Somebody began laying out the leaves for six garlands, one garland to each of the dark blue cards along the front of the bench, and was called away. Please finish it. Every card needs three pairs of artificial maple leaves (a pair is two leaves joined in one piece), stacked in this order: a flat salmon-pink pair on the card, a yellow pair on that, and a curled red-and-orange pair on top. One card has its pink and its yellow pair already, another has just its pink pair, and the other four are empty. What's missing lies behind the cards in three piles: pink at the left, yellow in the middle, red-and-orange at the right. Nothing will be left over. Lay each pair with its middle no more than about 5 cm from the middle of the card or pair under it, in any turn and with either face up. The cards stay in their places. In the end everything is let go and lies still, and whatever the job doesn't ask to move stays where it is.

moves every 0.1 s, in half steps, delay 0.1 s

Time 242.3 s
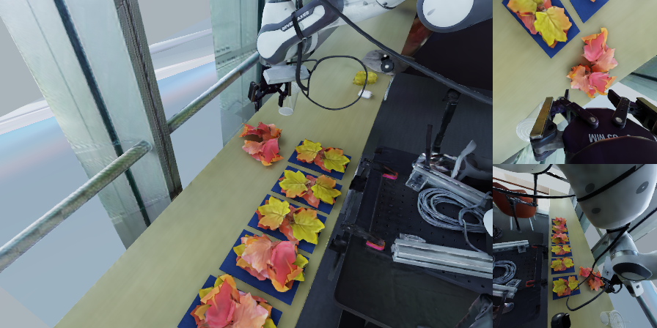C543 R521642473495600498406495466090e597527394

R536502506501562504500
R536504506498562504500
R535506504498562504500
R534506505498562504500
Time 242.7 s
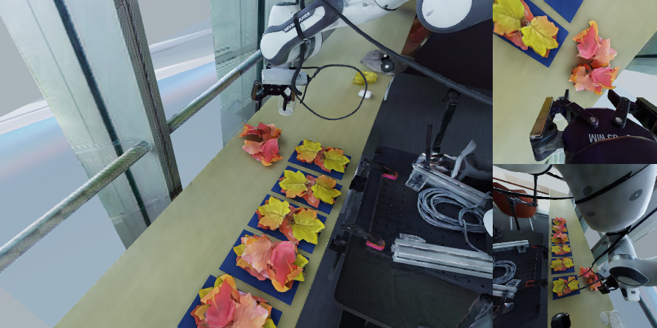C543 R524645475492600497401492494090e597527394

R532508507500562503500
R532512507500562503500
R531514508497562503500
R531516508497562503500
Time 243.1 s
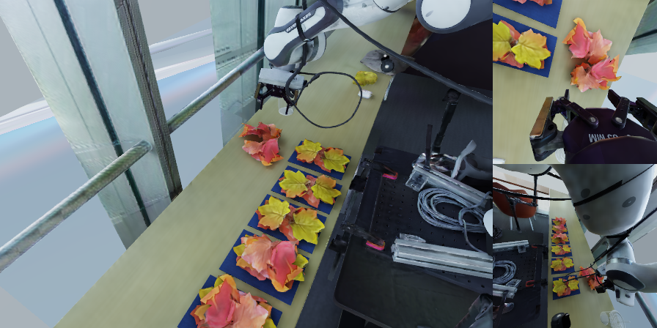C543 R526647475488599497403489523090e597527394

R528518511497562503500
R526522512497562503500
R525526510497562503500
R523538512498556501500
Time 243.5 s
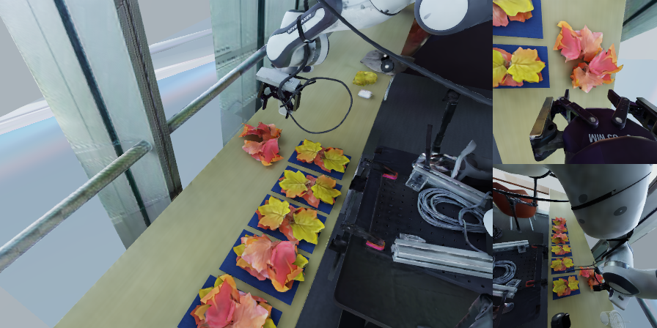C543 R527650476485599496414489550090e597528395

R522550513497552500500
R516558510502536499500
R512558511503524497500
R506544513506514498500
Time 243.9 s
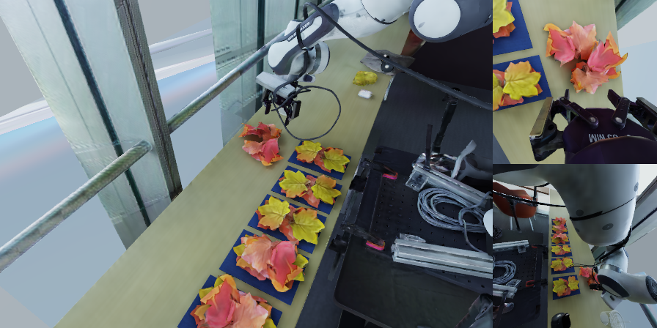C543 R528657476483598495426490567090e596532395

R500536513506510498500
R497528515506508500500
R496522514506506500500
R499520514506506500500
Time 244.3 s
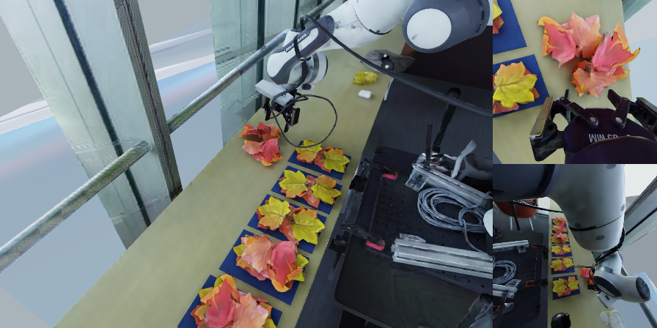C543 R528663476484599496428491568090e595536396

R499518514506506500500
R498518513506506500500
R498516513506506500500
R499516511506506500500
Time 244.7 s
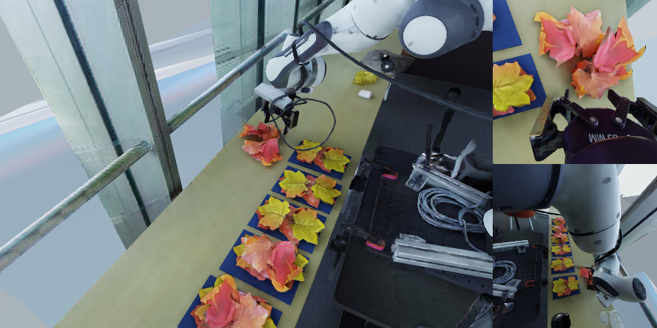C543 R528666476484599496428491568090e594538396

R499512511506506500500
R501506510503506500500
R502502511503506500500
R502498511503506500500
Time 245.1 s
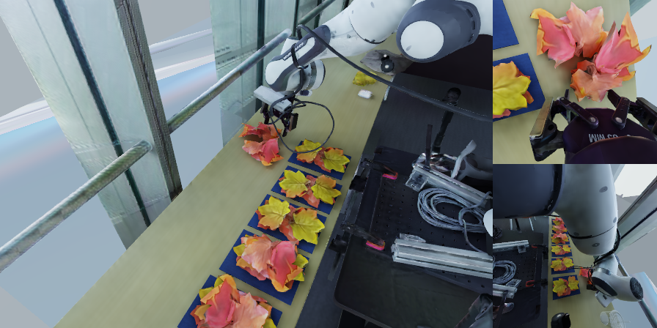C543 R528668476484599496428491568090e594540397

R503498510503506500500
R503498510503506500500
R505498509503506500500
R505498509
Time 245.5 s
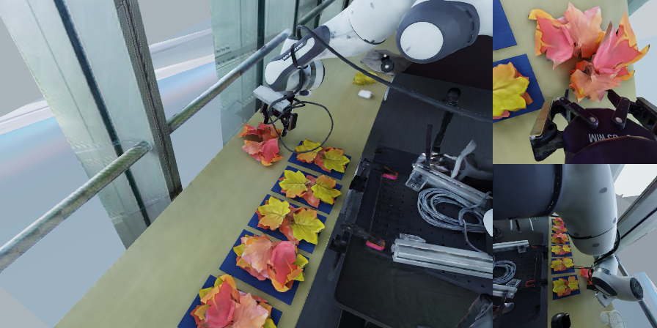C543 R527668476484599497429490569090e594541397

R507500508
R507500505
R507500502
R504500499
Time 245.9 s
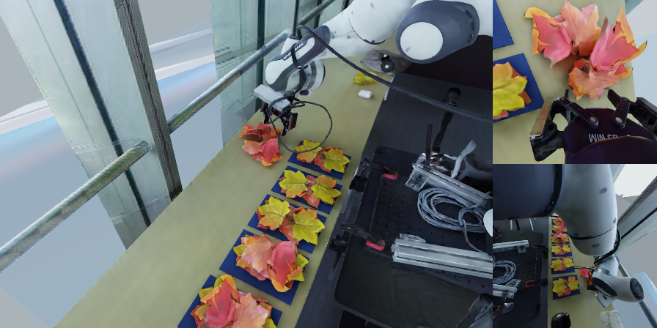C543 R527668478483599498430489570090e594541397

hold
R502500496
R502500496
R502500496
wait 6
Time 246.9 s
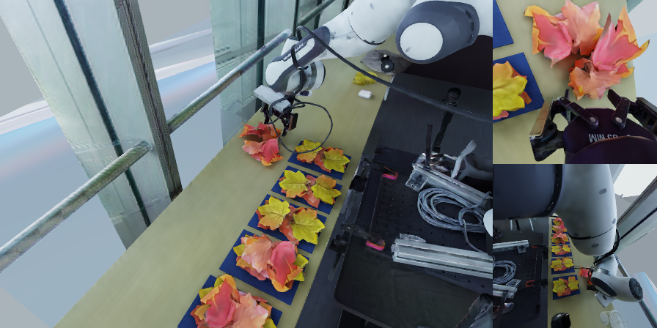C543 R528669477484599498430490570090e594541397

hold
hold
R502496499500500500460
R502496499500500500460
R502496499500500500460
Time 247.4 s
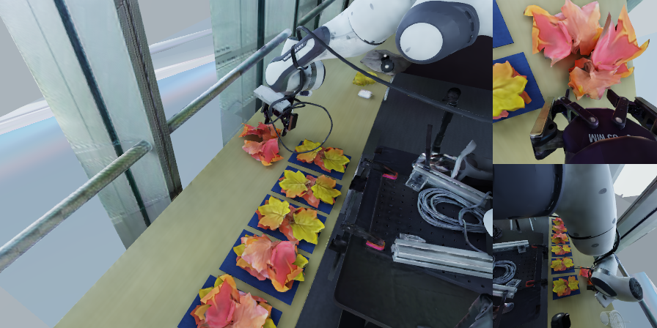C543 R528669478484599498430489570082e594541397

R500496497500500500464
R500496497500500500475
R500498497500500500482
R500498500500500500482
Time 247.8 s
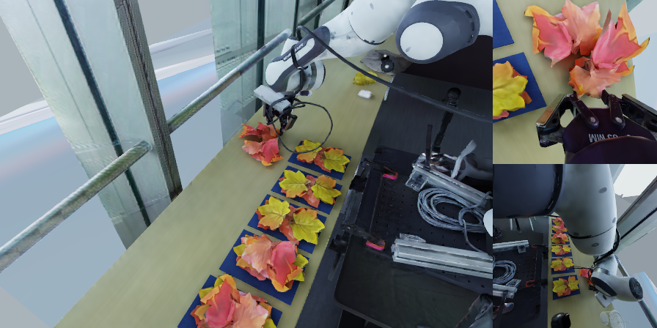C543 R528668477484599499430489570059e594540396

R500500500500500500483
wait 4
R500492500
R500486500
R500468500
R500452500
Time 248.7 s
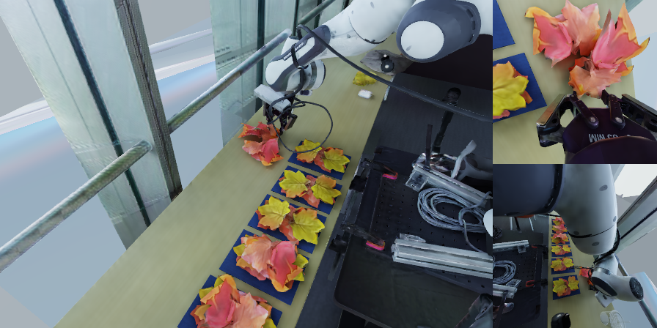C543 R528667477483599499430489570058e594539396

R502430496
R504412489
R512410453
R519412421
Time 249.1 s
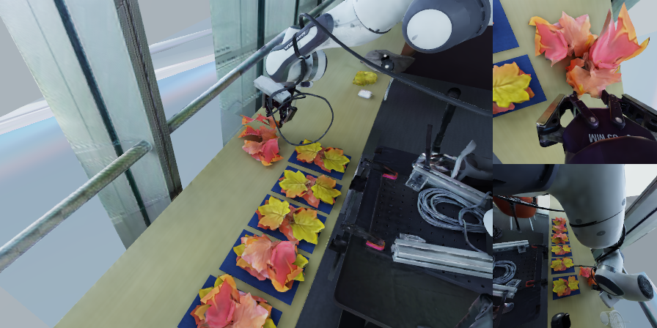C543 R527658479482598501430487570058e595533394

R521440416495498497490
R521462429
R519482452
R519492470
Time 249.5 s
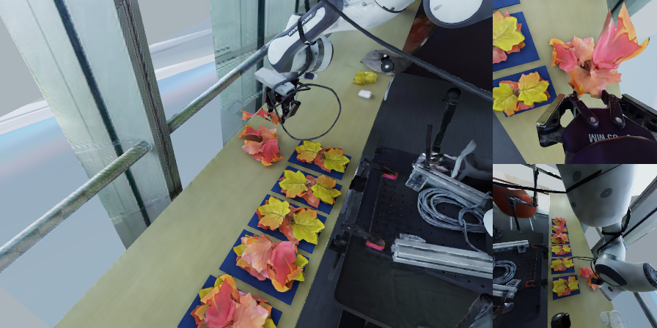C543 R527649469482598498429489570058e596522388

R514496480
R508496488
R503496492
R500496497
